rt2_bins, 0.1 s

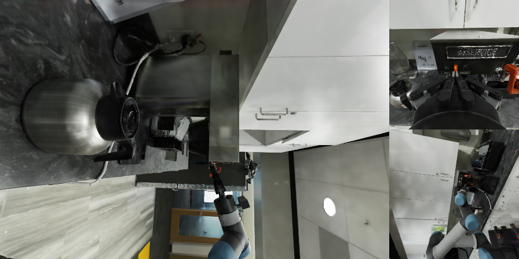R 571 -74 353, 79 52 -34, 55 -83 0, 1. Camera 186 550 342, 69 -72 -9, 7 -5 100

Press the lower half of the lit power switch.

0 129 127 129 127 128 128 253
